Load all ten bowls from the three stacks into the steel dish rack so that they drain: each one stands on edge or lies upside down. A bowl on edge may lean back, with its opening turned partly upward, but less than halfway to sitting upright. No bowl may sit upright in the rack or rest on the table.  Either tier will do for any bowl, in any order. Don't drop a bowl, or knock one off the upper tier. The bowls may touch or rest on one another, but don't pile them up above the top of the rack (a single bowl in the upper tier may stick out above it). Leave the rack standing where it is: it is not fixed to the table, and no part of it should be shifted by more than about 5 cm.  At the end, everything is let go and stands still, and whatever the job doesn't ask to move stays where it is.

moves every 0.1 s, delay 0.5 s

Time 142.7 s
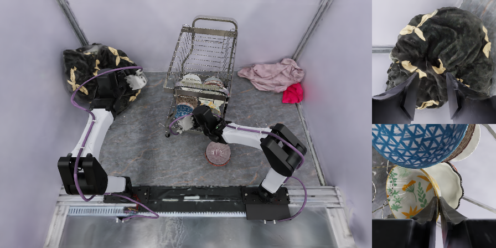C561 R513704389474550583476414544003 L422669405506540592538584461040

R503510497496501498497
R503510497497500498497
R503510498497500497497
R503510498497500497497
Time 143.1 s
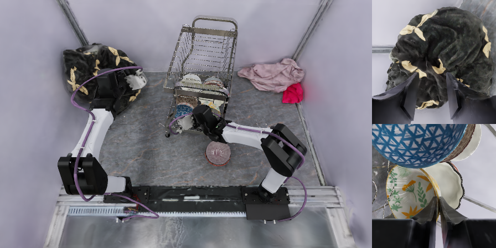C561 R513704389475551582477414546003 L422669405506540592538584461040

R503510498498500497497
R502509498498500498497
R503509498498500498497
R502509498498500498497
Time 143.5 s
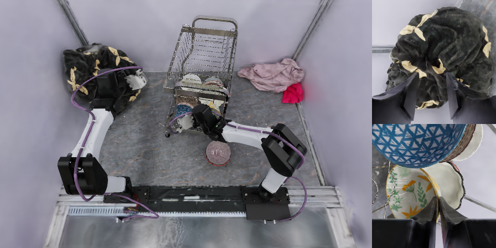C561 R513704389475552582477415547003 L422669405506540592538584461040

R502509498498500498497
R502509498498500498497
R502509498498500498497
R502509498498500498497
R502508498
R502508498
R494487504504499504537
R487466510511499509537
R487466510511499509531
R484460510513498511500
R483458503512499511500
R482455496511500511500
R479452490511500511500
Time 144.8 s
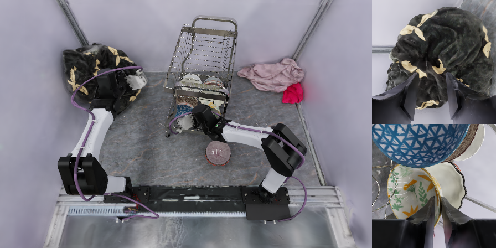C561 R514705388476554581476416549023 L422669405506540592538584461040

R477449486511500511500
R477445482511501512500
R480442480510503515500
R483442469507509526500
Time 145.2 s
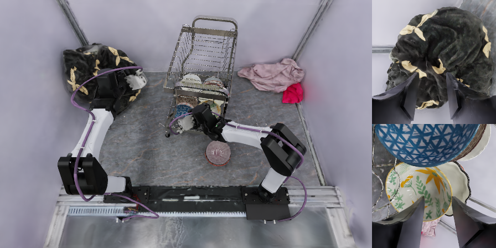C561 R514706388477555580476417550040 L422669405506540592538584461040

R483444458504514537500
R488450448500518548500
R496460441497521555500
R506473441493523556500
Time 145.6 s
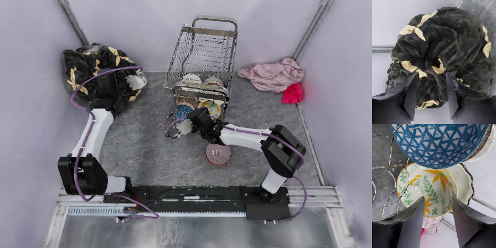C561 R512707382479557579475419552040 L422669405506540592538584461040

R509480443490523556500
R510484450489524555500
R513486455488524554500
R521490462487526552500
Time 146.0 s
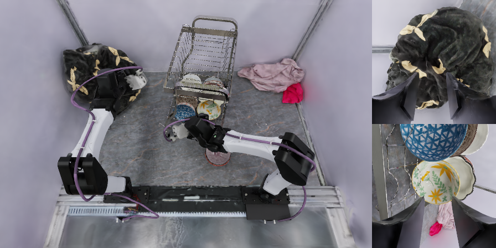C561 R510701368475555579499418557040 L422669405506540592538584461040

R526492467486527550500
R531495473485528549500
R533497477485529547500
R530499484484529544500
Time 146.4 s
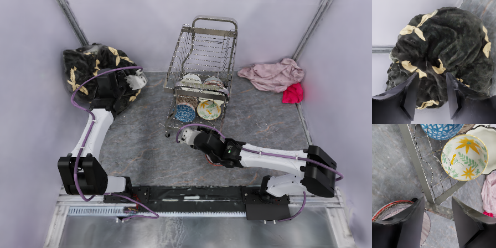C561 R517702350470555578544435562040 L422669405506540592538584461040

R526501489482529541500
R520502497482529536500
R516504501483527531500
R510501504487522524500
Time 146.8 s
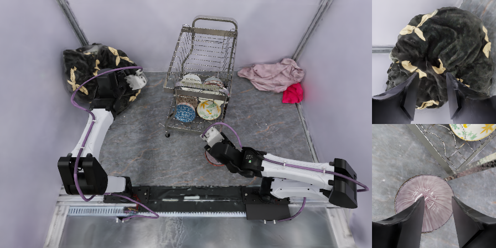C561 R527706340470557577575464555040 L422669405506540592538584461040

R506498506491517519500
R496492505498509515500
R489487506502503513500
R484483506505498511500
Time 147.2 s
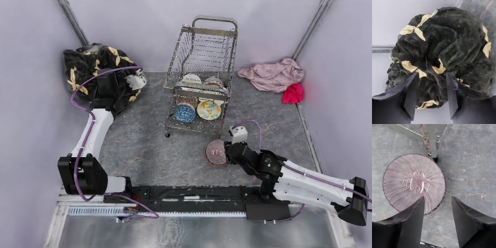C561 R543710335478563575597504525040 L422669405506540592538584461040

R484482508507497510500
R484481509508497509500
R484480510508497509500
R485482510508497508500
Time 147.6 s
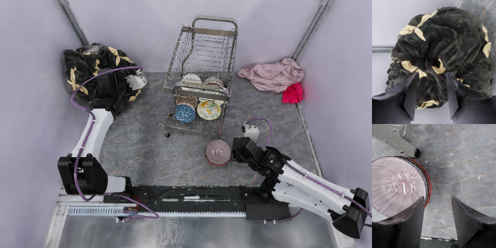C561 R550715335488572569599516501040 L422669405506540592538584461040

R486484509507498507500
R488486509506498505500
R491489507505498504500
R494491505504499502500
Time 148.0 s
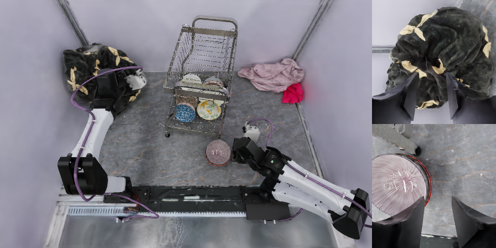C561 R549715334486572568598518500040 L422669405506540592538584461040

R496494503
R498496502
R499497501
R500497501
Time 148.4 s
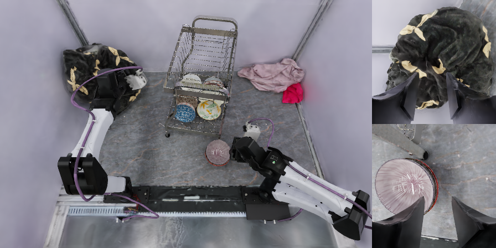C561 R547713336483569571597523502040 L422669405506540592538584461040

R501498501
R501497501
R502497501
R501497501
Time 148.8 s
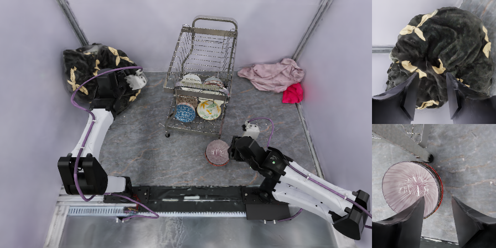C561 R546711337480567572597525504040 L422669405506540592538584461040

hold
hold
R501502499
R501502499
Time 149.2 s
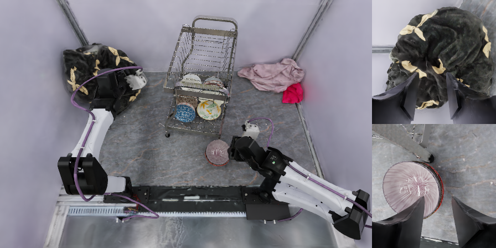C561 R546711337480566572597525504040 L422669405506540592538584461040

R501502499
R501502499
R497506502500500502500
R493509504502499504500
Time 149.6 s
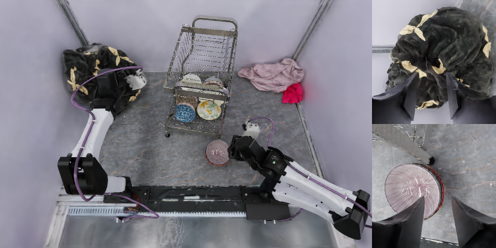C561 R546710337480565573597525504040 L422669405506540592538584461040

R492515505502499504500
R493522505502499504500
R495528504
R495527505
R496526503499499500500
R499527501498499499500
R501521500
R501516499
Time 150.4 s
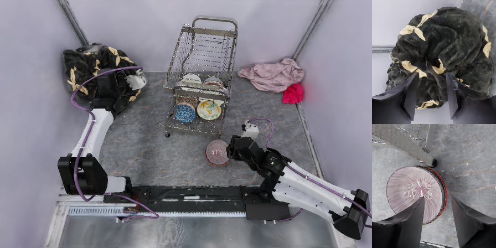C561 R544712338479563574596527504040 L422669405506540592538584461040

R501510500
R501509500
R502510499
R502511499
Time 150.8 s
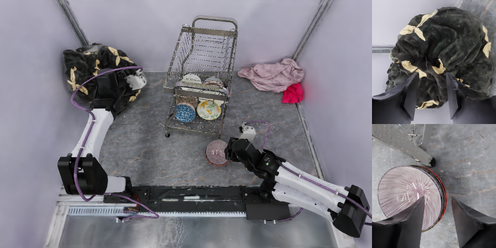C561 R543718339479564574596526504040 L422669405506540592538584461040

R501510498
R500506498
R499502499500499501460
R499500500500500500460
